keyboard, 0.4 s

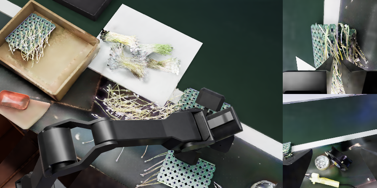R 319 691 80, 54 63 56, 72 -1 -69, 86. L 156 912 335, 26 82 50, -35 57 -74, 6. Camera 975, 0 91 41, 100 0 0

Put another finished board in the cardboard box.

L> d4 r17 w9 x6
